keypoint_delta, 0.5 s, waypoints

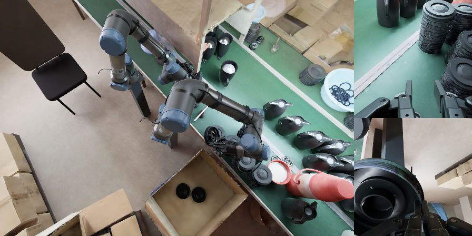R 208 1077 227, -75 61 26, -38 -7 -92, 3. L 193 1074 560, 74 62 -28, -24 -15 -96, 30. Camera 1361, 0 94 35, 100 0 0

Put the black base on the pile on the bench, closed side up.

R572446621477397552477407563 L525469491523367457548363457
